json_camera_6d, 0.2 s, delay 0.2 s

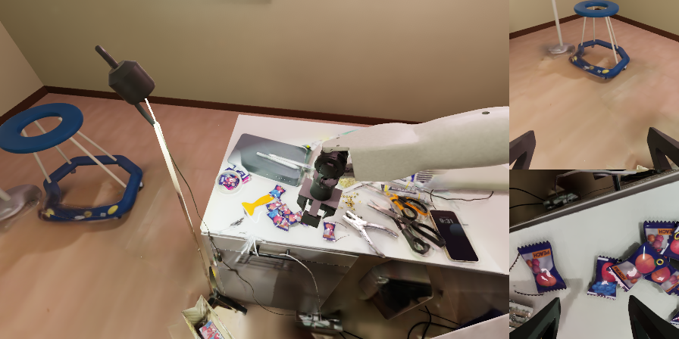R 171 121 725, -2 69 72, -90 -33 28, 55. L -350 377 480, -60 -29 75, 77 -46 44, 89. Base. Head -40 48. Camera 697, 0 -67 -74
{"right": {"position": [0.171, 0.121, 0.725], "rotation": [-0.430, 0.648, -0.629, -0.902, -0.326, 0.281], "gripper": 0.055}, "left": {"position": [-0.350, 0.377, 0.480], "rotation": [-0.214, -0.840, -0.499, 0.773, -0.457, 0.439], "gripper": 0.089}, "base": [0.000, 0.000, 0.000], "head": [-0.703, 0.840]}

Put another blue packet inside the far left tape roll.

{"right": {"position": [0.199, 0.131, 0.718], "rotation": [-0.314, 0.719, -0.620, -0.949, -0.240, 0.203], "gripper": 0.056}, "left": {"position": [-0.350, 0.377, 0.480], "rotation": [-0.214, -0.840, -0.499, 0.773, -0.457, 0.439], "gripper": 0.089}, "base": [0.000, 0.000, 0.000], "head": [-0.702, 0.840]}
